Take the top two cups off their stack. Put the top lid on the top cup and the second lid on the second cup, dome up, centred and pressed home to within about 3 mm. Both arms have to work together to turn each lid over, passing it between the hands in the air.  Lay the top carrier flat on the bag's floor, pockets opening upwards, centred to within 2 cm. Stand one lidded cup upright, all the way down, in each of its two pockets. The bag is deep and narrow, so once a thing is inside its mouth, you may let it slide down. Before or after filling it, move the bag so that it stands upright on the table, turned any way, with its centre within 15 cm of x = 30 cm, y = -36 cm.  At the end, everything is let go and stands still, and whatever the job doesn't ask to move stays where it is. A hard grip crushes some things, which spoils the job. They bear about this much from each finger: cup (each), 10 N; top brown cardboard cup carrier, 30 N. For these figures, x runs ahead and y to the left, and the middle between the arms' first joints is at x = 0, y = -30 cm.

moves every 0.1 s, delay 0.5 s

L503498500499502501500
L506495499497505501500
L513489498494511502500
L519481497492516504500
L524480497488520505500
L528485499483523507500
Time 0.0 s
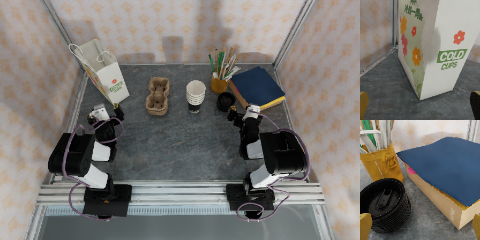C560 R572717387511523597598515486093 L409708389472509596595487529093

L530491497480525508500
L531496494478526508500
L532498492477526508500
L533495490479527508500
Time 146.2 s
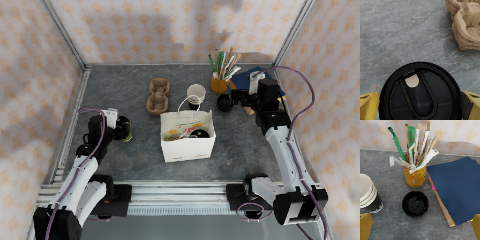C560 R564673382491551586600501510092 L429711367512560579599499486072

L499519487491500501500
L499519488491500501500
L499518488491500501500
L499518488491500501500
L499517489492500501500
L500507494496500500500
L500497500500500500500
L501490500
L501483500
L500470500
L500459501
L501460504
L501462509507500499500
L502468510508500499500
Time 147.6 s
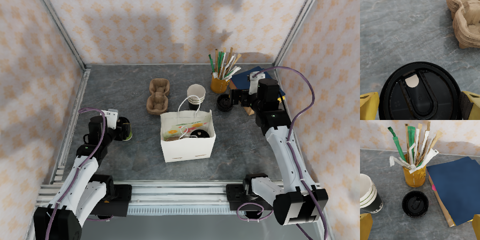C560 R564673382491551586600501510092 L429711367512560579599499486072

L502467512510500499500
L502464515512500498500
L502462517513500498500
L502467515512500499500
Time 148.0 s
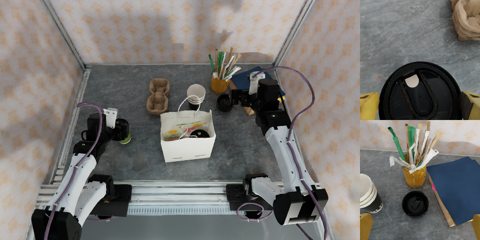C560 R564673382491551586600501510092 L429709364511567573599499486072

L502476512509500499500
L501485509507500499500
L501489506505500499500
L501491505504500499500
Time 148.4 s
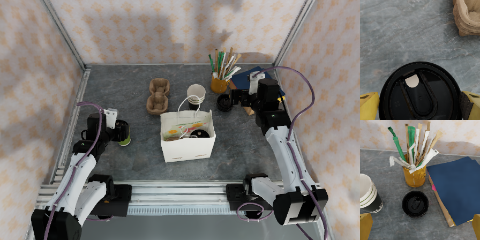C560 R564673382491551586600501510092 L428709363511568572599499486072

L501494503
L501496502
hold
hold
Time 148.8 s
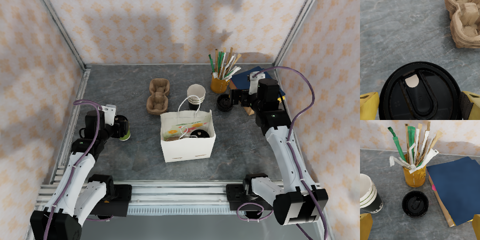C560 R564673382491551586600501510092 L429704366512564576599499486072

hold
hold
L503491497
L505483496500501500500
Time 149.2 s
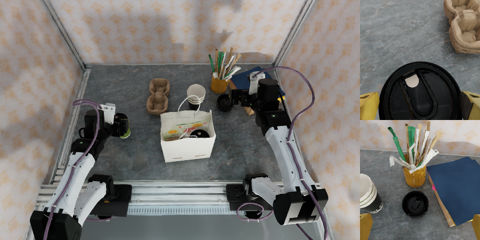C560 R564673382491551586600501510092 L429702367512562578599499486072

L510465491501502500500
L513457485499503500500
L515451480496504501500
L514451477494503501500
L514456475492503502500
L515462474490503503500
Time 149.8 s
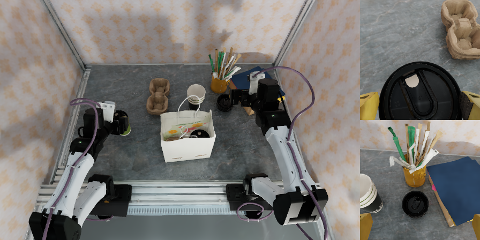C560 R564673382491551586600501510092 L430696368513558580599498485072

L518470474489504504500
L520473474490505505500
L522473473492505505500
L522471473493505506500
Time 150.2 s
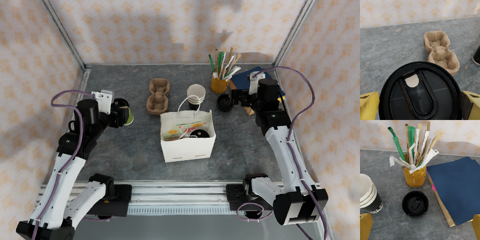C560 R564673382491551586600501510092 L438670365521548585597497477072

L526477477494504506500
L530484482494503508500
L531502490493500509500
L531513497494497511500
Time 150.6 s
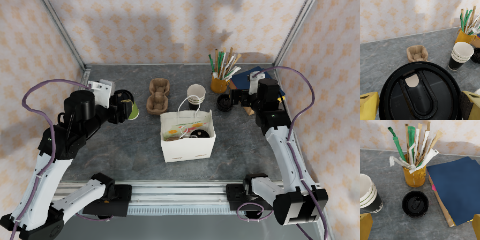C560 R564673382491551586600501510092 L448648357533545583594495466072

L530520500495495511500
L518518502496494510500
L519516503497495509500
L521514502498496508500
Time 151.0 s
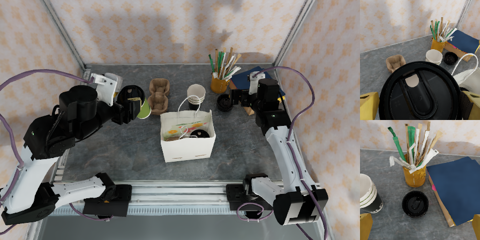C560 R564673382491551586600501510092 L462631348546542578588492452072

L531513500499498508500
L525516501499498509500
L523528503497497510500
L521535504496497510500
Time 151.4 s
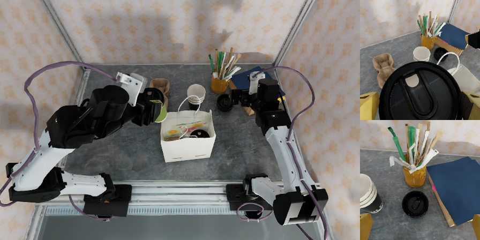C560 R564673382491551586600501510092 L476633347547547575587493450072

L521536503496498509500
L518547504496498510500
L515556505495498510500
L511557505495498510500
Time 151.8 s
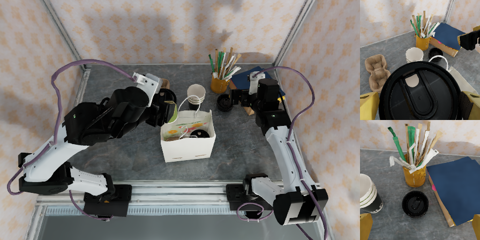C560 R564673382491551586600501510092 L486633346547548574586494449072

L506539503497498506500
L503530502498499503500
L501528501
L498530500498499503500
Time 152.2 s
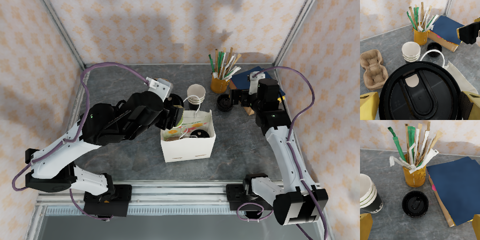C560 R564673382491551586600501510092 L491641346545553572586495450072

L498527500498500503500
L499523500498500503500
L498521499498500503500
L498520499498500503500
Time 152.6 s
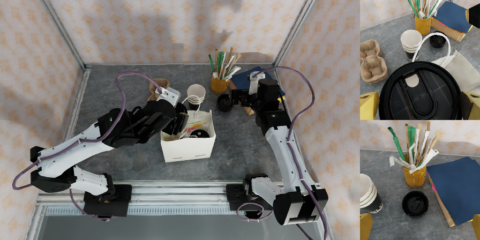C560 R564673382491551586600501510092 L494653347541558571587498451072

L497521499498500503500
L496522499498500504500
L496522499498500504500
L496520499498500504500
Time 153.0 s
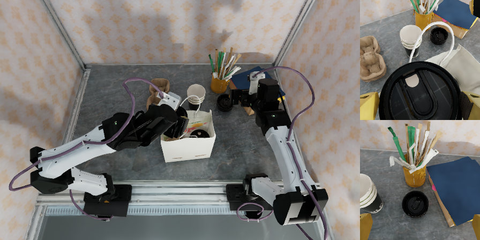C560 R564673382491551586600501510092 L494658347541558570587498451072

L496517499498500504500
L495514498498500503500
L495514498498500503500
L495514498498500504500
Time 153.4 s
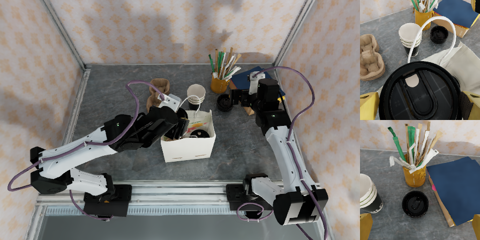C560 R564673382491551586600501510092 L494661347541558570587498451072

L495515499498501504500
L496513499498501504500
L497509499499500503500
L497503500
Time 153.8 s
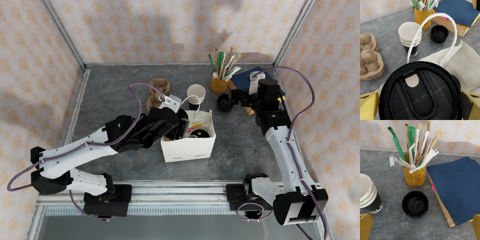C560 R564673382491551586600501510092 L495662347541558570587498451072

L497501501
L497501501
L498501501
L498501501
